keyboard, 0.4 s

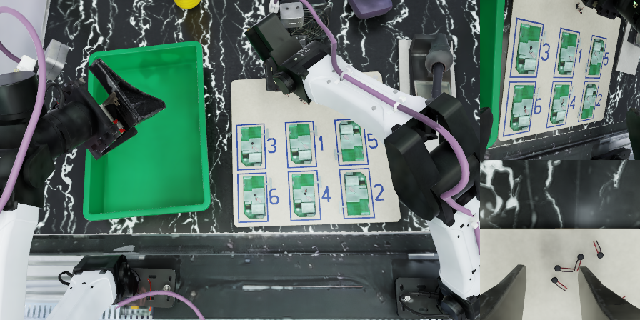R 27 802 433, -2 80 61, 100 0 3, 33. L -207 593 263, 44 61 66, 71 -68 16, 87. Camera 850, -8 95 30, 100 8 0

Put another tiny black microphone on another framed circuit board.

R> f1
